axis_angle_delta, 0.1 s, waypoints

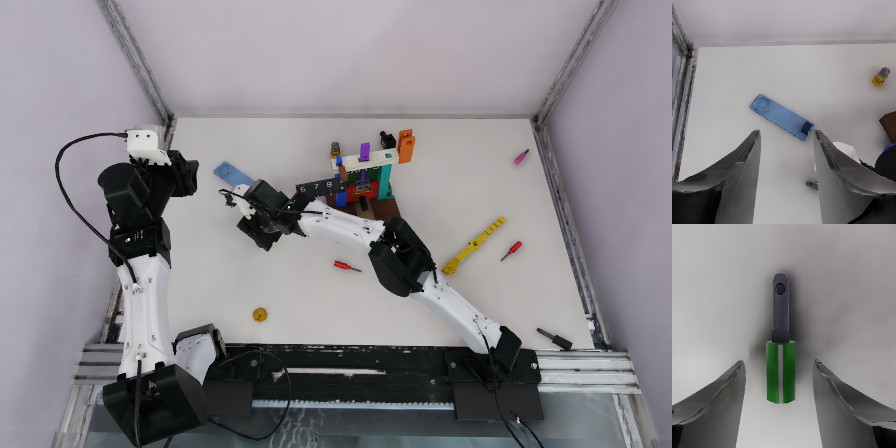R 323 231 27, 29 56 -78, 89 -46 0, 47. L 336 349 315, 98 -10 -16, -9 -99 8, 35. Camera -185 27 990, 49 1 -87, 1 -100 -1

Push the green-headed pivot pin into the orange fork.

right position: 0.0 0.0 0.0; rotation: -0.75 -0.66 0.01 0.5; gripper: 4.6
left position: 0.0 0.0 0.0; rotation: -0.69 -0.18 -0.70 0.3; gripper: 3.5
